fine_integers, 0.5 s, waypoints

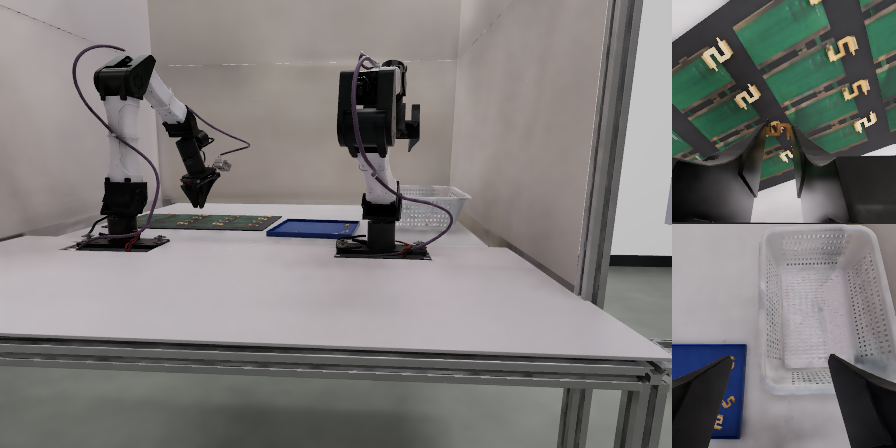R 233 -332 236, 90 -7 -43, -8 -100 0, 94. L 323 255 60, 31 -19 -93, -48 -88 2, 27. Camera -890 -273 226, 98 8 -18, 8 -100 0
23289,-33163,23639,26236,-1003,16542,9432,32347,25479,5988,28929,-7328,5378,2683

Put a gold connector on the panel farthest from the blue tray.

23282,-33183,23647,26218,-1022,16556,9401,34870,34682,5807,30343,-2475,6469,2020
